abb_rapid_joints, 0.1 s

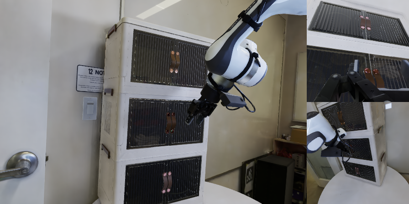R joints 10 12 -6 -127 30 169 -32, 664 17 435, 51 9 -86, -13 99 3, 67. Camera 147 571 529, 82 -57 -3, -57 -82 6
MoveAbsJ [9.5,11.9,-6.5,-127.3,30.5,168.7,-32.2], vmax, fine, tool0;
g_MoveTo 67.5;

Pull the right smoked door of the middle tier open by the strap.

MoveAbsJ [9.1,15.0,-4.7,-124.3,32.1,171.2,-34.2], vmax, fine, tool0;
g_MoveTo 68.0;
